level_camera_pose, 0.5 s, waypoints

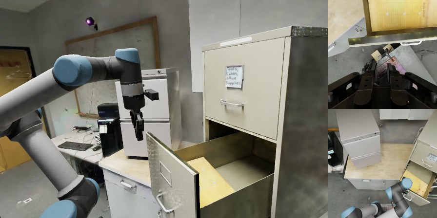R -111 236 614, 1 100 7, 34 6 -94, 20. Camera 690, -2 23 97, 100 8 0
R472559403501600507534506406020

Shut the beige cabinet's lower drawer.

R467569404530594517544502410020
